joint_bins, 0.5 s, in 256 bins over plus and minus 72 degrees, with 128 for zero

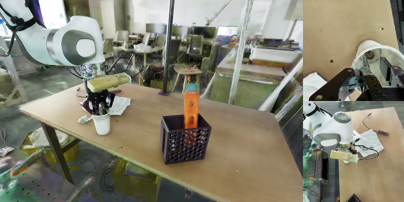R joints 5 0 1 -154 -6 153 -64, 408 42 70, -1 -6 -100, -97 25 -1, 25. Camera 65 -371 401, 78 43 -45, 50 -87 2

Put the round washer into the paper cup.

128 127 128 128 128 127 128 72
